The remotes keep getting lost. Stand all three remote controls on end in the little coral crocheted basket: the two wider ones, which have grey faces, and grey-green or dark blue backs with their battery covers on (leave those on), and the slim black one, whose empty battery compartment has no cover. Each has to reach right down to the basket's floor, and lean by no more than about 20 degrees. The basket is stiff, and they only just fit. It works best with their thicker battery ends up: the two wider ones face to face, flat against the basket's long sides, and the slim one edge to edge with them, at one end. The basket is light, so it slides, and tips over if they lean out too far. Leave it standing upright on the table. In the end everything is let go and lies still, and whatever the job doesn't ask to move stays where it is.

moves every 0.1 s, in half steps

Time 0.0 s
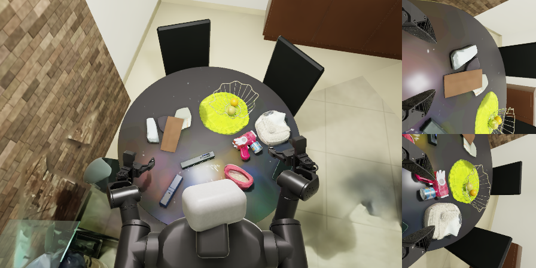C563 R593777378481558579597496526093e577772262 L425813376524558578596499472093e436773246

L521502481498506501500
L544504460497514503500
L555506449495518504500e465486450
L555506449495520504500e452482450
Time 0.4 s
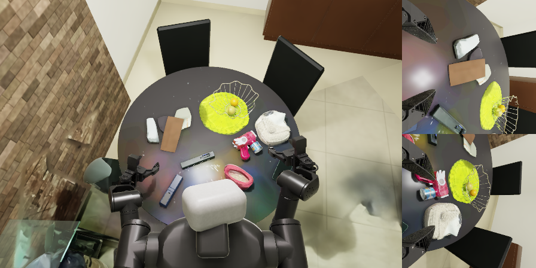C563 R593777378481558579597496526093e577772262 L433813369530559575593499463093e434771240

L552508447494520506500
L538506462496514506500
L540504462495514504500
L548504455495518504500e463480470
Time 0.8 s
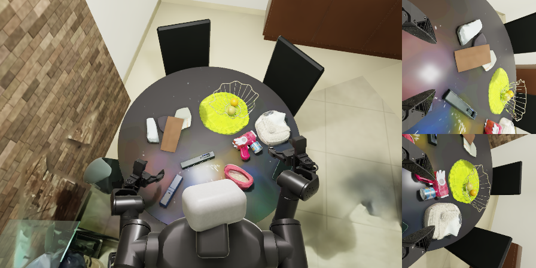C563 R593777378481558579597496526093e577772262 L442814360536563569588501453093e429769234

L557504448495520504500e460478467
L538504460496514506500
L541504464497512503500
L549504457497516503500
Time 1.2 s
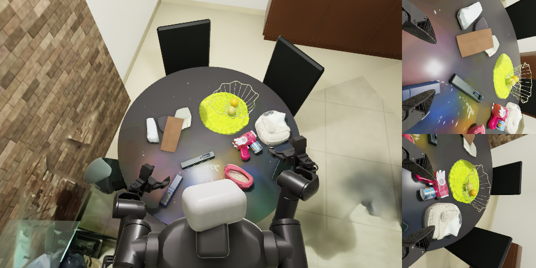C563 R593777378481558579597496526093e577772262 L451815352542566563583502444093e424766229

L557506448497518503500
L538502462497514503500
L540504462497512503492e480486485
L546504455497514505492
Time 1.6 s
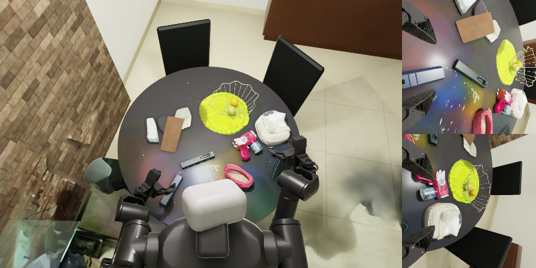C563 R593777378481558579597496526093e577772262 L460816344546568557577502436090e421763225

L560506445497518503493
L540504462498514501500
L540504462496514501500
L546504455497516503500
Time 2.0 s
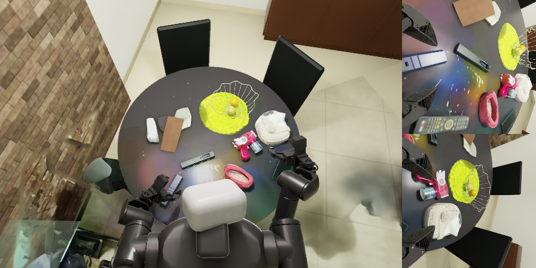C563 R593777378481558579597496526093e577772262 L469817335550570550569502428085e418760222

L559502447497518503500
L540502462497512503500
L540502462497512503500
L546502454497516503500
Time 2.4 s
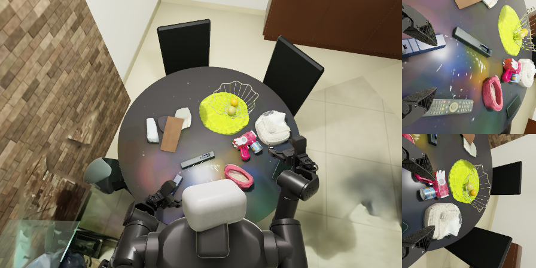C563 R593777378481558579597496526093e577772262 L478818327553573544562502422085e416759221

L557502443496518501500
L539502460498512501500
L539504460497514503500
L543506457497516503500
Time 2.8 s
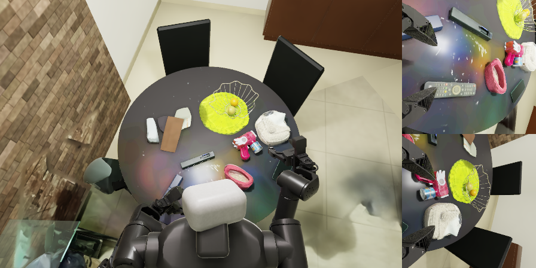C563 R593777378481558579597496526093e577772262 L486819318556575537554501416085e414757221

L547502457498516501500
L537502465498512501500
L524500477499508503500
L520504485499506503500
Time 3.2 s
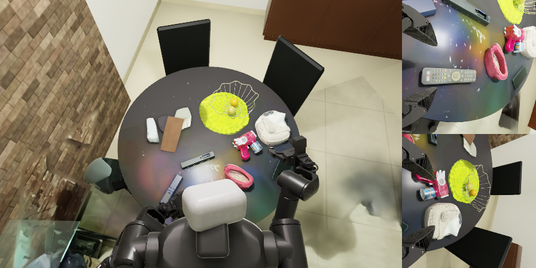C563 R593777378481558579597496526093e577772262 L493819311557576531547501412085e413757222

L519506487498506501500
L515508487
L511508490500504500500
L511508490501504502500
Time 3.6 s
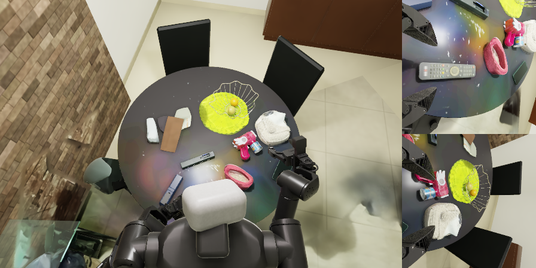C563 R593777378481558579597496526093e577772262 L496821309558576529545500410085e413758223

L510508491499504503500
L510506491498504501500
L508506493
L505504496
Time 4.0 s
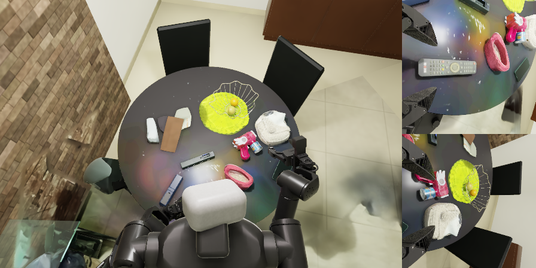C563 R593777378481558579597496526093e577772262 L497822307558577527543499410085e413758224

hold
hold
hold
L505516503
L511534503
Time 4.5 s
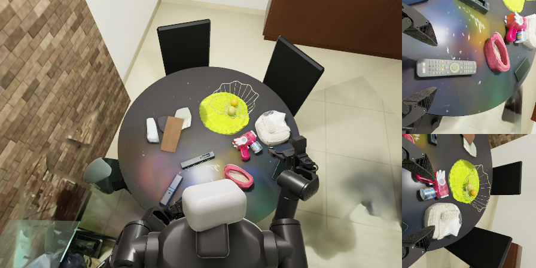C563 R593777378481558579597496526093e577772262 L498824308558577528543500410085e414759224

L513546502500498500500
L513542502
L510536499498498501500
L506522500
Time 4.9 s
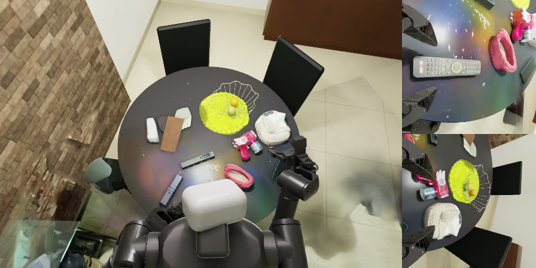C563 R593777378481558579597496526093e577772262 L500832308557577528544500410085e416761224

L504518501500498500485
L503518501500498500485
L501518497499500498488
L502516499499500498495
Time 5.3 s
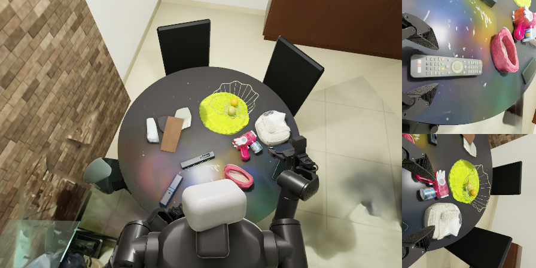C563 R593777378481558579597496526093e577772262 L501835308558576529544500410070e418761224

L497512499
L500510500500500500494
L503512501500500500494
L500516500498500501495
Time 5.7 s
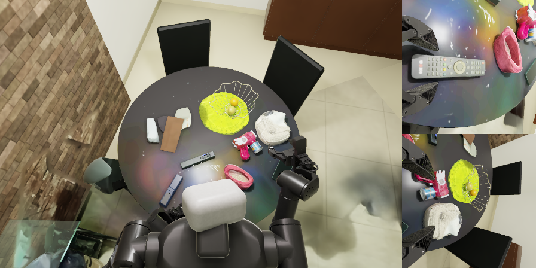C563 R593777378481558579597496526093e577772262 L501838308557577528545500410066e418761225

L502508499500500500460
L502502499500500500460
L502500499500500500460
L501500497500500500460
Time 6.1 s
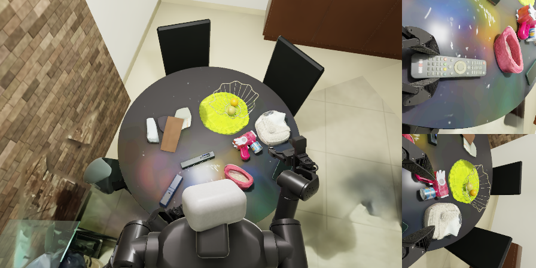C563 R593777378481558579597496526093e577772262 L501838308557577529545500410047e418762225

L499500498500500500460
L499500498500500500460
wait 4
L501474504503506503490
L503450510508512504490
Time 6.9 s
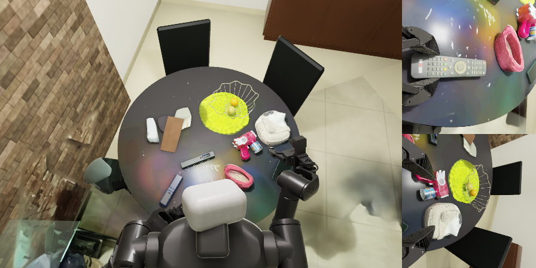C563 R593777378481558579597496526093e577772262 L501836308557578528542502409047e417761226

L511438522517522507490
L511448526520530510490
L514458529523532512490
L512468532523530512490
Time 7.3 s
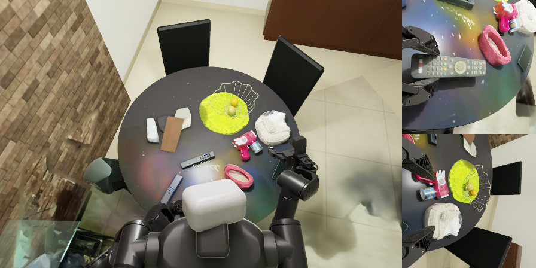C563 R593777378481558579597496526093e577772262 L502826314556578528523518404047e411761235

L517474526523532512490
L516476529523532512490
L515480527521530514490
L514480529523530513490
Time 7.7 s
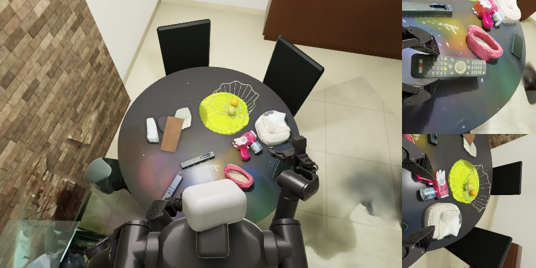C563 R593777378481558579597496526093e577772262 L505822319555579528499534406047e407761246

L519478527523530513490
L516482529523528513490
L523478526523530513490
L521478527524528515490
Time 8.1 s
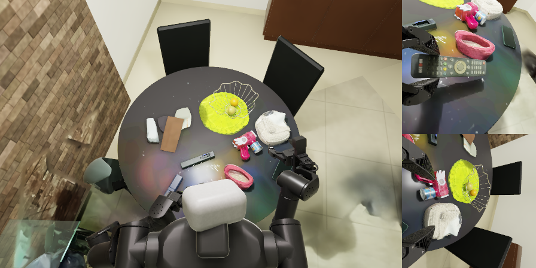C563 R593777378481558579597496526093e577772262 L509817325553579530476548416047e406760256

L526472529524528515490
L530470526524528515490
L532464527524526515490
L536464526524526515490
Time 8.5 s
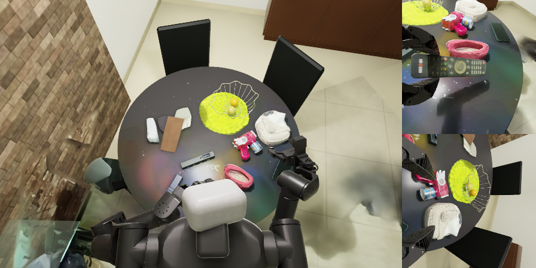C563 R593777378481558579597496526093e577772262 L514811330550580534455557432047e408761266

L538460527525526517490
L538460526525526517490
L542458526524526515490
L540458527525526517490
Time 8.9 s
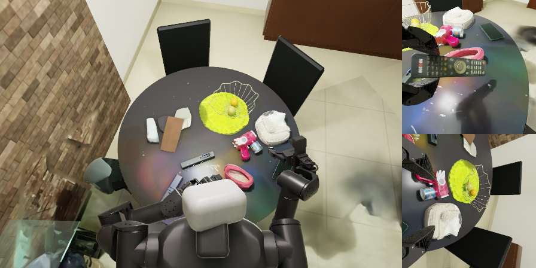C563 R593777378481558579597496526093e577772262 L521804335546580539436560452047e413761276

L541456529525526517490
L541458529525526517490
L541458529525524519490
L540460527525524519490
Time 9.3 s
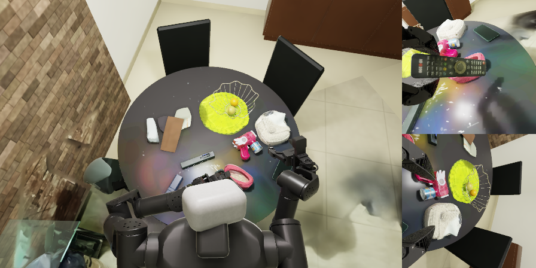C563 R593777378481558579597496526093e577772262 L529796340542579545421556476047e420759287

L542462526525526517490
L540466527525526517490
L540470525525524519490
L539474523523524520490
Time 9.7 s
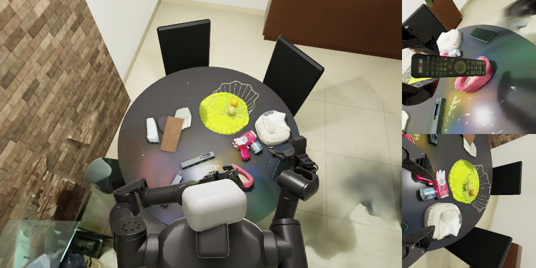C563 R593777378481558579597496526093e577772262 L537790345541576550412547500047e426755297

L540480521523524520490
L539482523525524519490
L542488518523524520490
L541492516523524520490
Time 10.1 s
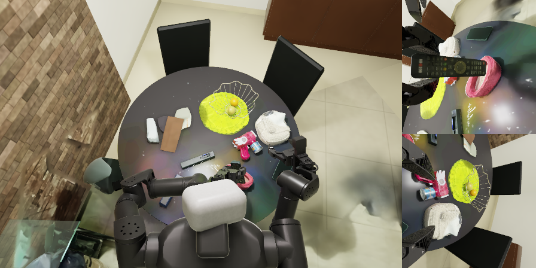C563 R593777378481558579597496526093e577772262 L545787348539573556408532523047e433750306

L540496514526524521490
L538500515523524520490
L526500508513514513490
L518500509512510511490
